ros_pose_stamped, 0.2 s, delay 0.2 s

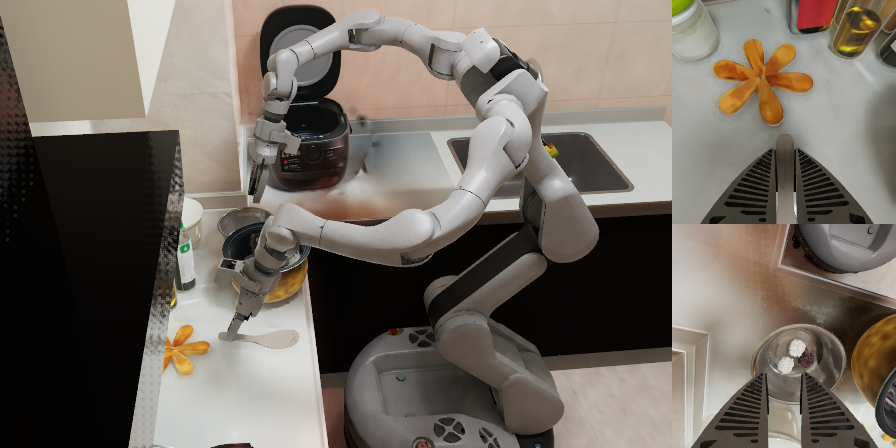R 580 -265 142, 28 13 -95, -26 96 6, 42. L 650 222 49, 39 -10 -91, -24 -97 0, 22. Camera 533 1569 1281, -9 -82 -56, -99 11 0
right_pose: {position: {x: 0.5800, y: -0.2651, z: 0.1421}, orientation: {x: -0.125, y: 0.980, z: 0.047, w: 0.148}}
right_gripper: {position: 0.0424}
left_pose: {position: {x: 0.6498, y: 0.2220, z: 0.0488}, orientation: {x: 0.971, y: -0.120, z: 0.205, w: 0.024}}
left_gripper: {position: 0.0222}

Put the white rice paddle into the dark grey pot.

right_pose: {position: {x: 0.5802, y: -0.2650, z: 0.1423}, orientation: {x: -0.125, y: 0.980, z: 0.047, w: 0.148}}
right_gripper: {position: 0.0432}
left_pose: {position: {x: 0.6158, y: 0.1660, z: 0.1359}, orientation: {x: 0.964, y: -0.157, z: 0.213, w: 0.033}}
left_gripper: {position: 0.0000}
